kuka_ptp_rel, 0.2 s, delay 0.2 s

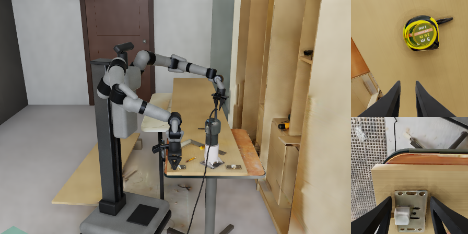R joints -57 52 -64 -82 -106 -68 2, 415 -307 15, -1 0 -100, -34 94 1, 45. L joints -54 60 -46 -86 -2 11 -86, 488 313 121, -9 -18 -98, -100 2 9, 18. Camera 908 -1659 795, -32 88 -34, 94 34 0

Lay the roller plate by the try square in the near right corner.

R: PTP_REL {A1 -1.76, A2 0.81, A3 0.04, A4 -1.09, A5 1.28, A6 -1.55, A7 -0.17}
R: GRIP(52.0)
L: GRIP(18.5)
